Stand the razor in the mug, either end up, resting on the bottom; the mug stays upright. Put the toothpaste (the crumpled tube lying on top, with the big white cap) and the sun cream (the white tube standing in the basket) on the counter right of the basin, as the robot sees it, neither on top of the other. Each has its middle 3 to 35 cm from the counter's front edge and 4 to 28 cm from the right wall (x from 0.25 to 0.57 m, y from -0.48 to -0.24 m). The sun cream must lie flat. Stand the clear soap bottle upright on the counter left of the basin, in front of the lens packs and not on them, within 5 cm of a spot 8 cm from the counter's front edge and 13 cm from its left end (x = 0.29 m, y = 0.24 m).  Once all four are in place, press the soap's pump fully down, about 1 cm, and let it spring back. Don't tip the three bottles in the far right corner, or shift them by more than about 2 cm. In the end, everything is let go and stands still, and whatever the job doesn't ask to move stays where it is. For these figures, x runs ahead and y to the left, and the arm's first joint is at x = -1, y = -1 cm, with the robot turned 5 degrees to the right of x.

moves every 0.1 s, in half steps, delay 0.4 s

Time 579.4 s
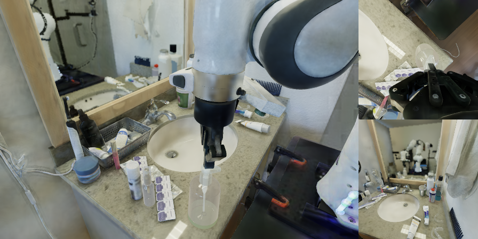C531 R522583333500600500508500400000e621452332

R528556499
R528556499
R528556499498502494500
R528556499498502494500
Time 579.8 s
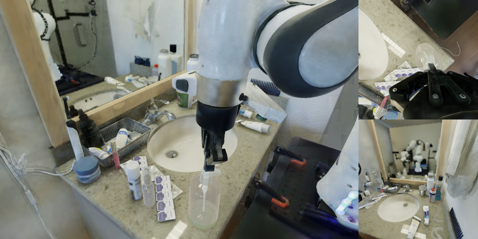C531 R522585333498600501508501400000e620452332

R530556498498500494500
R530556498497500493500
R530556498499500492500
R530556498499500492500
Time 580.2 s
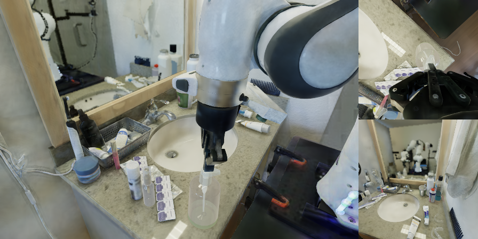C531 R522585333497600501508501400000e620452332

R530556498499500492500
R523542499499500492500
R517530499499500492500
R508512499499500492500
R501494497499500492500
R497468497499500492500
R495448498499500494500
R497418508498500494540
R499392518498500496540
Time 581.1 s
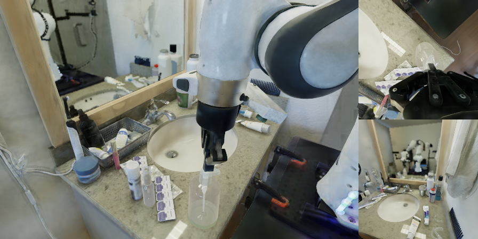C531 R521584333497600500508501400000e621452331

R497382529499500498540
R496382536499502498540
R500406535499500498540
R503428532499500498540
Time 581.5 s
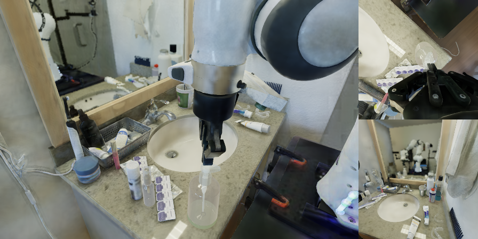C531 R520576333500600500508500400014e625452331

R504452524501500497540
R503468518501500497535
R504478514501500497525
R505484511501500497516
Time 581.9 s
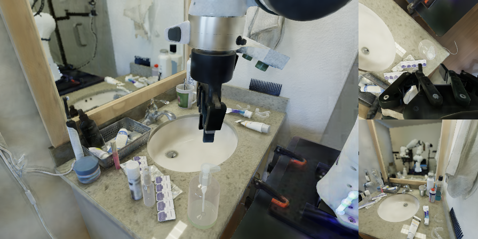C531 R519561338499600499508500400057e632453329

R505486511500500496506
R507488510
R505488511
R504488509
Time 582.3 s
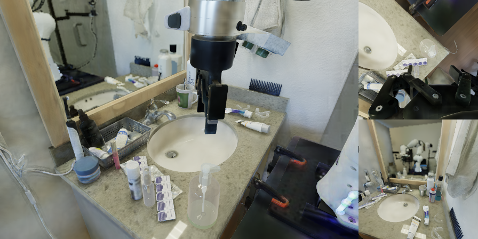C531 R519559339498600499508499400088e633454329

R503490507
R502492506
hold
hold
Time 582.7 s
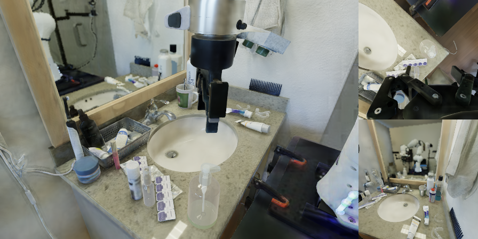C531 R519558339500600499508499400087e633454329

R500502496
R500502496
hold
hold
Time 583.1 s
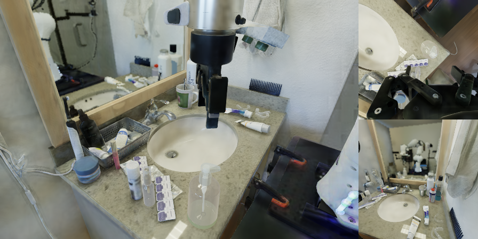C531 R520557340500600499508499400087e633454330

hold
hold
hold
hold
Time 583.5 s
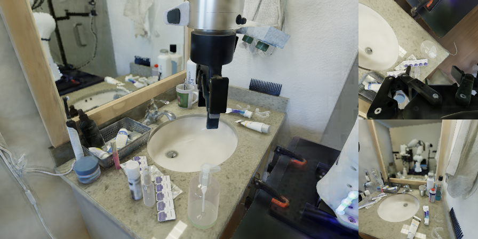C531 R520557340500600499509499400087e633454330

hold
hold
hold
hold
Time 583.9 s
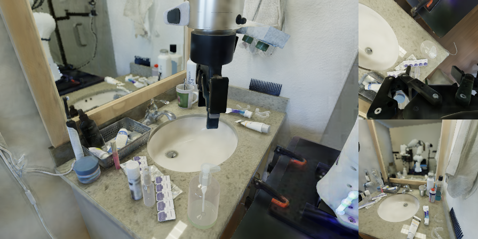C531 R520557340500600499508499400087e633454330

hold
hold
hold
hold
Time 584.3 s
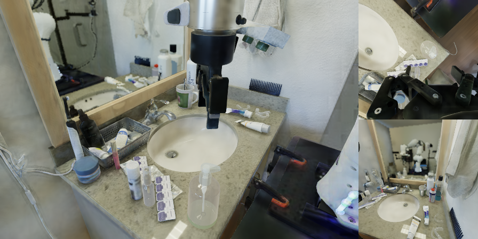C531 R520557340500600499508499400087e633454330

done
